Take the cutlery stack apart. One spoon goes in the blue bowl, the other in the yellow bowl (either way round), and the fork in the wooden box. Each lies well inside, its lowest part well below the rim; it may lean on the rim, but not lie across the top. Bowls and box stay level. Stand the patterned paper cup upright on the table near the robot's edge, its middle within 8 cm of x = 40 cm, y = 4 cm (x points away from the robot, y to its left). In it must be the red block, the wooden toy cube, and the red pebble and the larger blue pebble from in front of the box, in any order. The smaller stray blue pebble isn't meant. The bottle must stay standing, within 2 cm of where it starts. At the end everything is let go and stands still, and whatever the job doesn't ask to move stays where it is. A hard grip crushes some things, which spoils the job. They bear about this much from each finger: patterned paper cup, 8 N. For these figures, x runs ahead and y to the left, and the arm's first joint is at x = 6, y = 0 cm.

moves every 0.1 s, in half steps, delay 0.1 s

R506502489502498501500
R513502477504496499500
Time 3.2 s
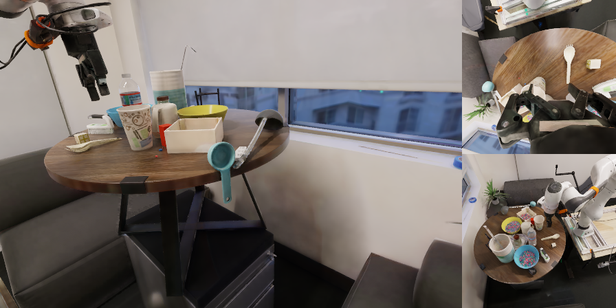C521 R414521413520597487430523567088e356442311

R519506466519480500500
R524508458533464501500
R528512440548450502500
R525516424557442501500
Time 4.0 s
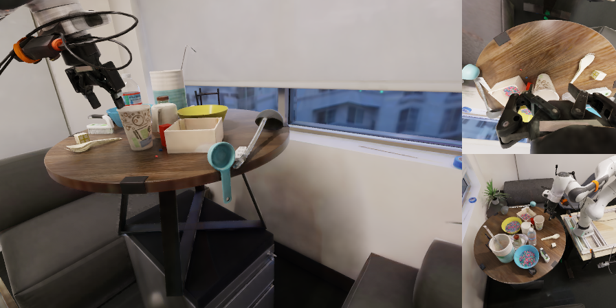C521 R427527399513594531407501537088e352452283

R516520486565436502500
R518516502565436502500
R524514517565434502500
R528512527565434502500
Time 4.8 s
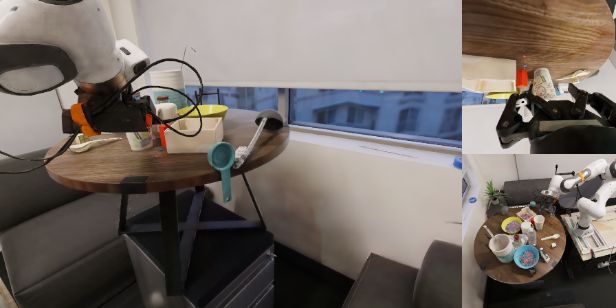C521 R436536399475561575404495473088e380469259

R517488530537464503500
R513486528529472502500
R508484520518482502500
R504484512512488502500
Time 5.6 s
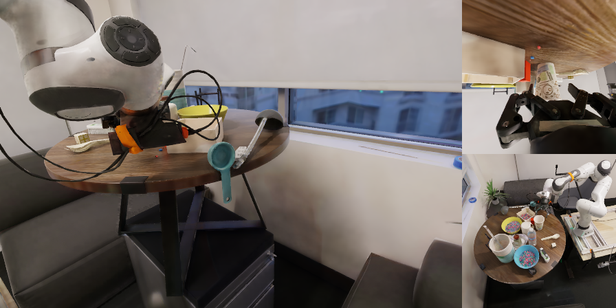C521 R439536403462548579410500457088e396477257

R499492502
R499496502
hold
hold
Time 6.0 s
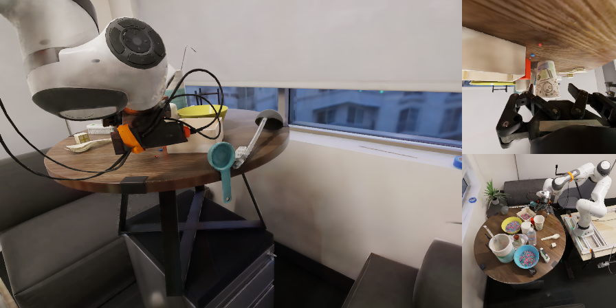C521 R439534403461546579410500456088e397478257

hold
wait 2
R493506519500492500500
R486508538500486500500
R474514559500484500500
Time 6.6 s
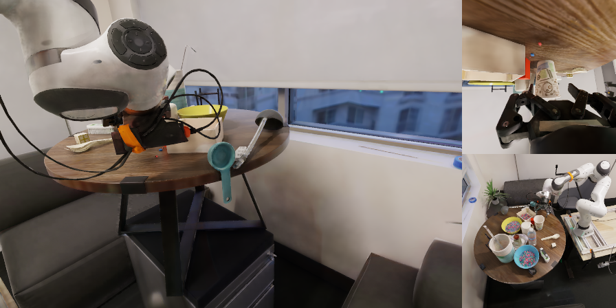C521 R438535405459546579411500454088e400479258

R468516576498486499500
R471516568498492499500
R481518559
R496516535495504496500
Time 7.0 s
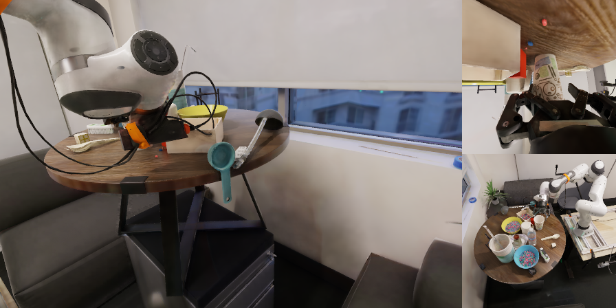C521 R432535415451544575416499446088e408479262

R507516517495506496500
R512514507495506496500
R514512503495508496500
R514512503495508496500
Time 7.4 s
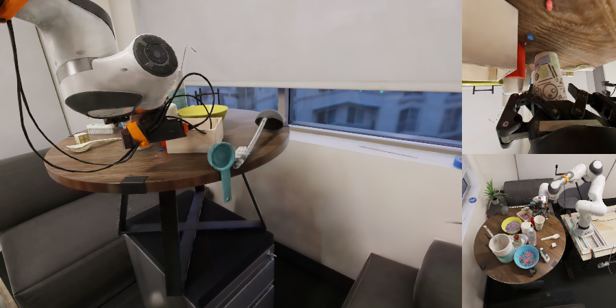C521 R431536416451544575416499446088e410479264

R512512502496506494500
R508512501495506496500
R504510501497504497500
R500506500
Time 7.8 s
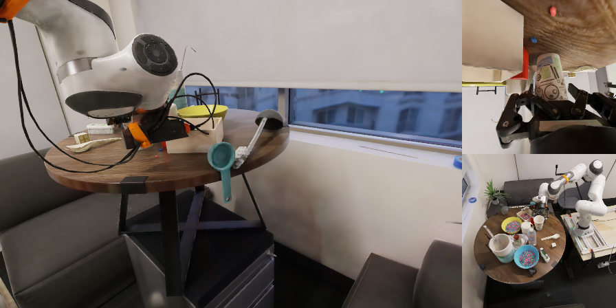C521 R433537417454546576415500448088e410478265

R496502501
R496498501
R496496501
R496494499
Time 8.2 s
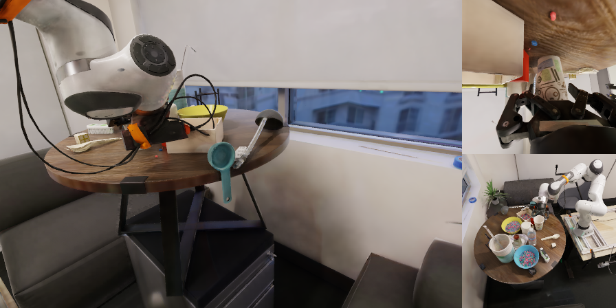C521 R433538417454547576414500449088e410477266

R498494499
R498494499
R499496497
R499496497
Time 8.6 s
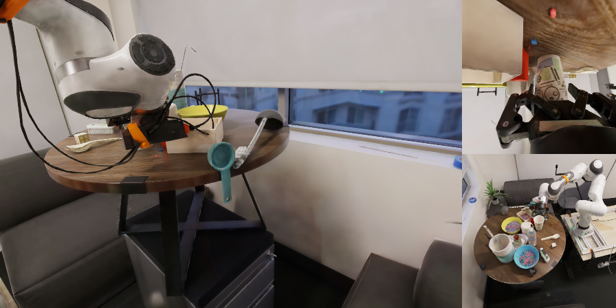C521 R432538417454547576414500448088e410477266

R501498498
hold
hold
hold
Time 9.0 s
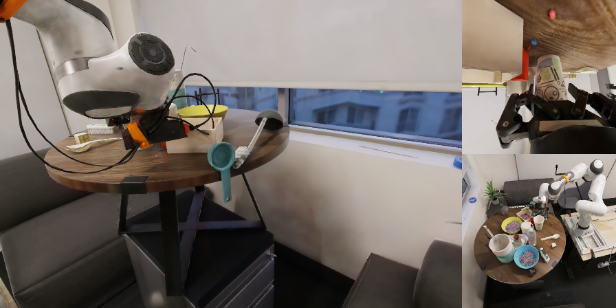C521 R433538417455547576414500449088e409477265

hold
R498498499499500502494
R498498499500500500494
R498498499500500500495
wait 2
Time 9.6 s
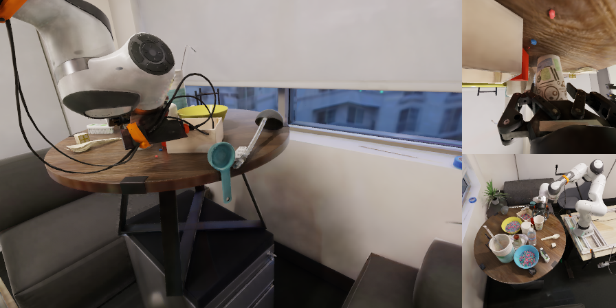C521 R432537417455547576414500449081e409477265

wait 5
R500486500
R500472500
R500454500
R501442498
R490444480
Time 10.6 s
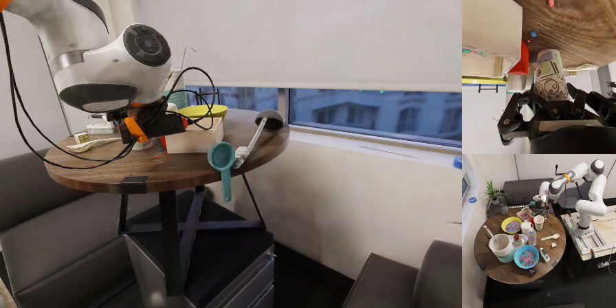C521 R432532417456547577413501450081e407477264

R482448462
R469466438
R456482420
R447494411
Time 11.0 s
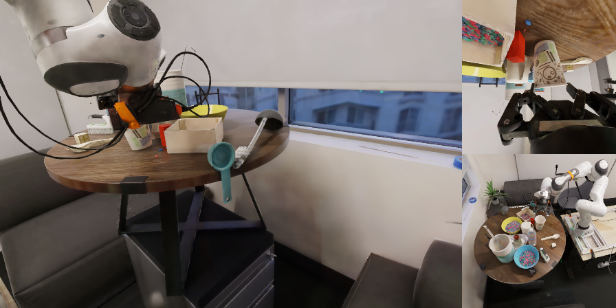C521 R430526411456547576414501450081e399477259

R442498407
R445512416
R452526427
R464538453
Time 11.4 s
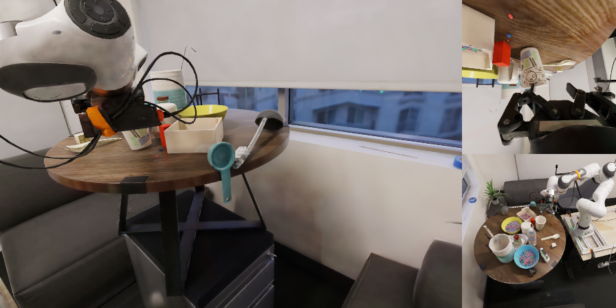C521 R423527399456547577413500451081e386481252

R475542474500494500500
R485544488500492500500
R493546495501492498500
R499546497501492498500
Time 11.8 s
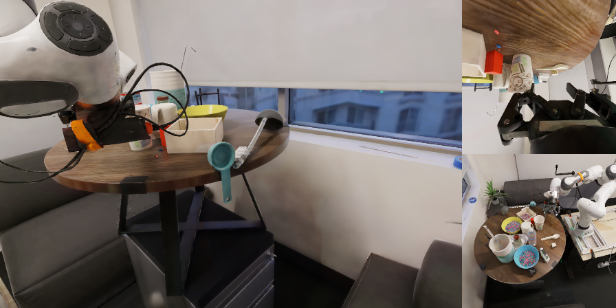C521 R420531396456546577413498451081e381484249

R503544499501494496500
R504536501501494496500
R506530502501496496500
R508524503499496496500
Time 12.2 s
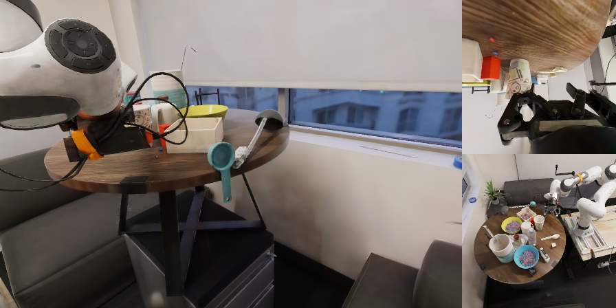C521 R419534395454545577414498450081e381484249

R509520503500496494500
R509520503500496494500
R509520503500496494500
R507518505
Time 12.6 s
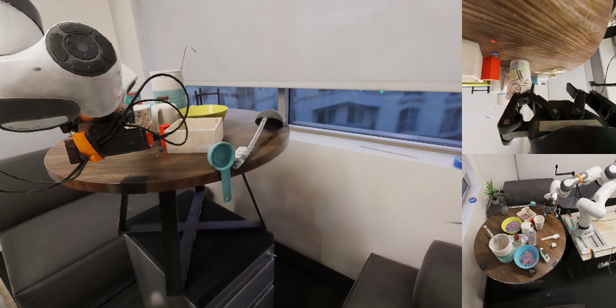C521 R419535395455546577414499449081e382485249

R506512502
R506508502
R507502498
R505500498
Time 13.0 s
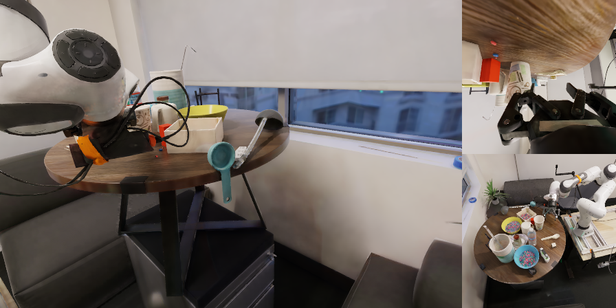C521 R420537396454546576414500448081e383484249

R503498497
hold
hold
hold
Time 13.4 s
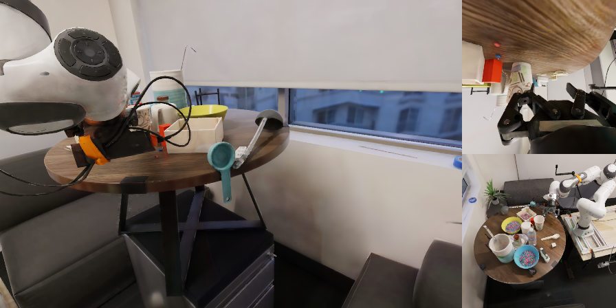C521 R420537396455547576414500449081e384484250

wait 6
R517492495499498502507
R536486494499498502507
R570480495499498502505
R596478499
R601482520499496502500
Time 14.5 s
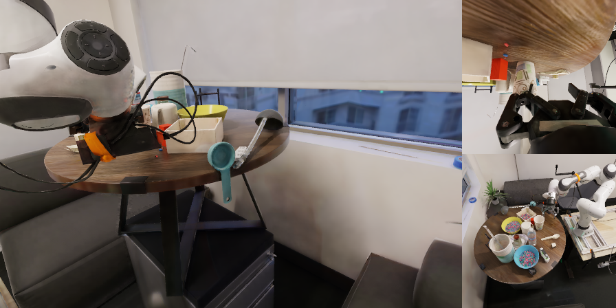C521 R427534395455546577414500449088e387483251

R597488537497494501500
R564498557498492499500
R534506570496494499500
R503518575496496499500
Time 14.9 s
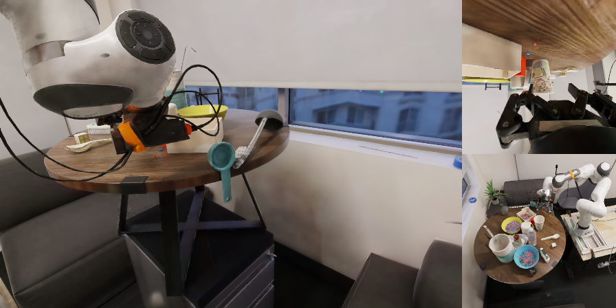C521 R438532401453545576415500447088e398482255

R485526577
R476534572
R474538567
R474536559499504504500
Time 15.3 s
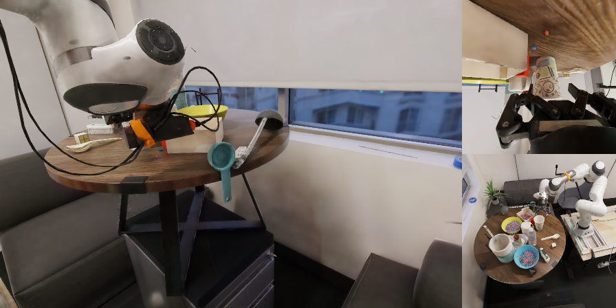C521 R436535409452547574417501445088e406481261

R477532551499506504500
R487522536501506504500
R494512523501506504500
R500508513501506504500
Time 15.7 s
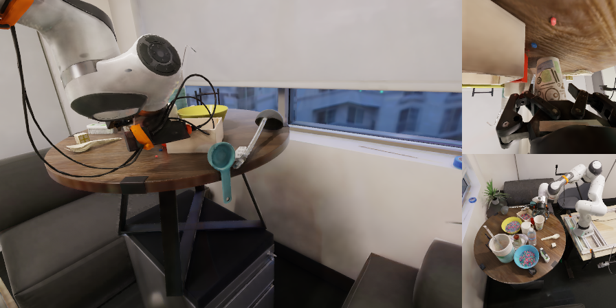C521 R432539416451547573417501444088e411480264

R503504510501508503500
R503504510501508503500
R501504509501506503500
R500504506
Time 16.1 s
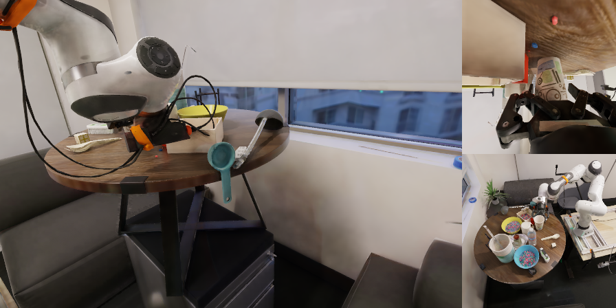C521 R432539416452546575416500446088e412480265

R499504504
R501502504
R499502502
hold
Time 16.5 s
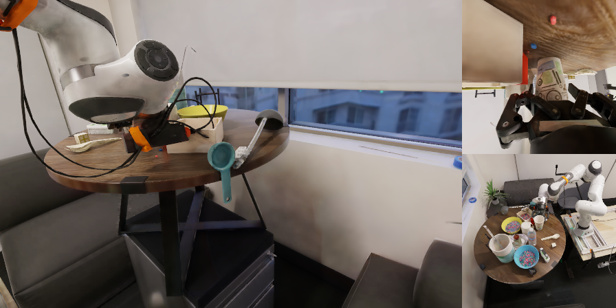C521 R432539417453546575415499447088e412480265

hold
hold
hold
R500498500500500500491
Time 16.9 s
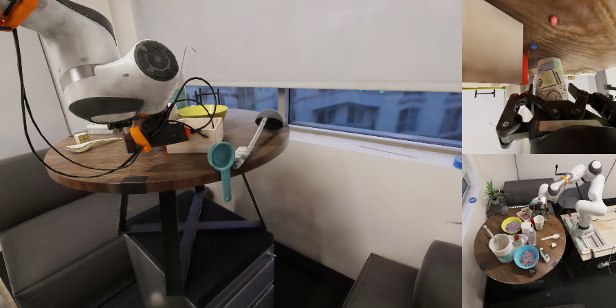C521 R432540417453546575415500447088e412479265

R500498500500500500491
R502498501500500500493
hold
hold
